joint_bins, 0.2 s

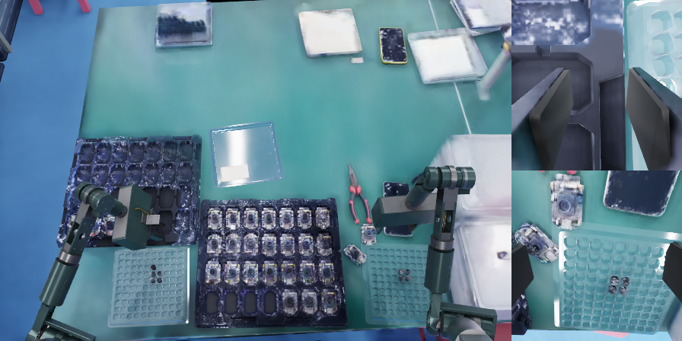R joints -70 73 99 -111 17 133 -5, 426 -414 131, -1 1 -100, 3 -100 -1, 80. L joints -109 -87 115 -97 -34 102 57, 478 227 53, -3 -41 -91, -100 3 2, 31. Camera 31 -48 1245, 46 -1 -89, -5 -100 -2

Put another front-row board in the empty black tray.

128 128 128 128 128 128 128 255 144 110 163 104 144 124 92 100
